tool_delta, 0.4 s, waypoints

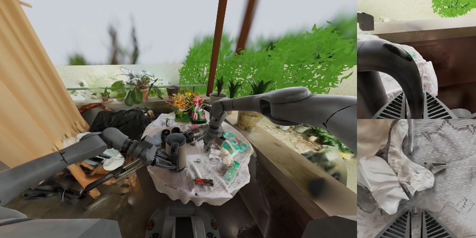R 218 610 564, -7 99 8, -81 0 -59, 15. L -28 472 344, 86 50 -5, -5 0 -100, 25. Base. Camera 625, 0 50 87, 100 0 0

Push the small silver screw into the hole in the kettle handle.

R499499501500500500489 L500500500500500500493 B500500500
